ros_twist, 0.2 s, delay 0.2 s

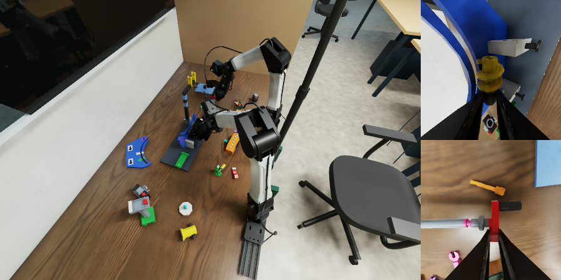R 343 -363 56, 25 -2 -97, -6 -100 0, 14. L 383 -16 85, 69 2 -72, -72 11 -69, 21. Camera 117 508 782, 19 -59 -79, -95 -31 0

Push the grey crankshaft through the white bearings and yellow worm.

right_twist: {linear: {x: 0.000, y: 0.000, z: 0.000}, angular: {x: 0.00, y: 0.00, z: 0.00}}
right_gripper: {position: 0.000}
left_twist: {linear: {x: 0.001, y: -0.001, z: -0.001}, angular: {x: 0.00, y: 0.00, z: 0.00}}
left_gripper: {position: 0.009}
